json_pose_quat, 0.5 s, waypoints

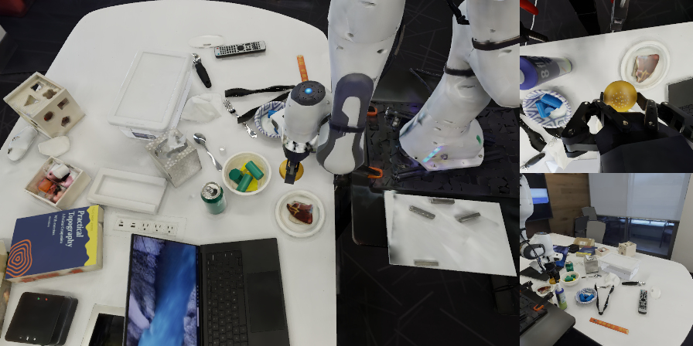R 362 78 104, 2 1 -100, 13 99 1, 73. Camera 416 544 994, 4 -45 -89, -100 -8 0
{"arm": {"position": [0.362, 0.078, 0.104], "rotation": [0.008, 0.067, 0.998, 0.007], "gripper": 0.073}}

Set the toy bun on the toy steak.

{"arm": {"position": [0.345, 0.153, 0.116], "rotation": [-0.001, 0.084, 0.996, 0.003], "gripper": 0.032}}
